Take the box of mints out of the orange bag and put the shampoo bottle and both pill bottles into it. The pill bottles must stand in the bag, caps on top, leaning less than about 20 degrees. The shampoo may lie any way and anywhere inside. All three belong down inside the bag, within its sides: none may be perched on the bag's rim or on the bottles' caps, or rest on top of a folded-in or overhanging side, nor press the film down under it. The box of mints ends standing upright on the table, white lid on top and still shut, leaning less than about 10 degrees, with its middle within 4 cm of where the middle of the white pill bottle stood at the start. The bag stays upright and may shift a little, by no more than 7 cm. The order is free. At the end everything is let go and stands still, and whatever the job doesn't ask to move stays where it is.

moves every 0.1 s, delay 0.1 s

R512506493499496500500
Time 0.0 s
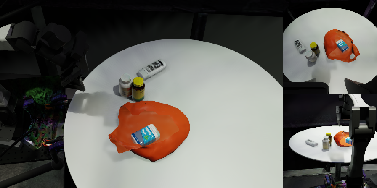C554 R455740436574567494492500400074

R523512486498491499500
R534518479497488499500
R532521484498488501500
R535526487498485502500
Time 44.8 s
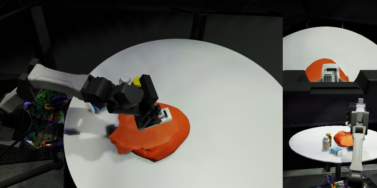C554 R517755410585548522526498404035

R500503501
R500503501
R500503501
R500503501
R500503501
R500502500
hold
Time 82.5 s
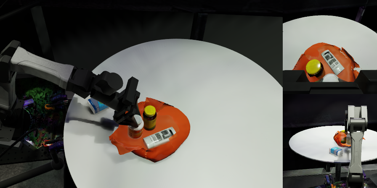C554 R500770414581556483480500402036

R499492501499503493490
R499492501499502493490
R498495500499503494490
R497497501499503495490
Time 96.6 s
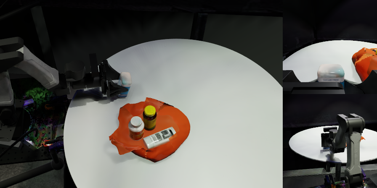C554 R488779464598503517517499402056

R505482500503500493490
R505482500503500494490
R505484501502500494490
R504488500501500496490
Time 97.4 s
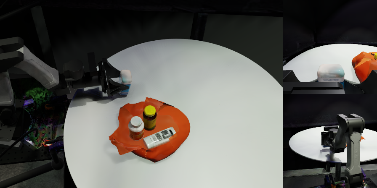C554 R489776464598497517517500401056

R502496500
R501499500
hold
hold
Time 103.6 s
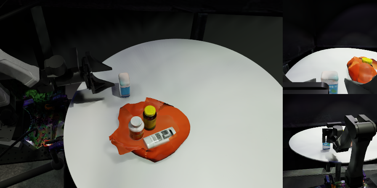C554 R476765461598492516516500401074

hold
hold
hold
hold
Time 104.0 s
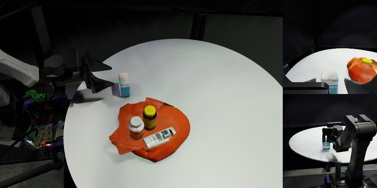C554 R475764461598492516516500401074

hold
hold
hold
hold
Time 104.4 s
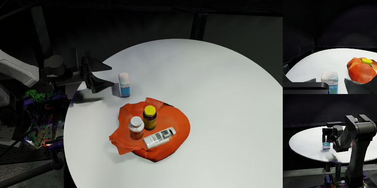C554 R475764461598492516516500401074

done
